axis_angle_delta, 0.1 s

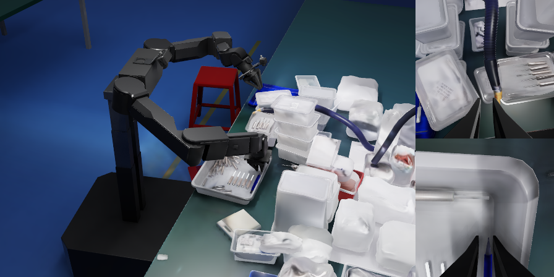R 645 -171 22, 12 20 -97, 98 -17 9, 17. L 598 164 226, 64 -19 -75, -28 -96 0, 15. Base. Camera 732 -1753 1248, -16 81 -56, 98 19 0

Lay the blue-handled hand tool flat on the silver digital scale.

right position: 0.0 0.0 -0.1; rotation: -0.38 -0.54 0.75 0.2; gripper: 1.1
left position: 0.0 0.0 0.0; rotation: 0.46 0.86 0.22 0.1; gripper: 1.5
base: 0.0 0.0 0.0
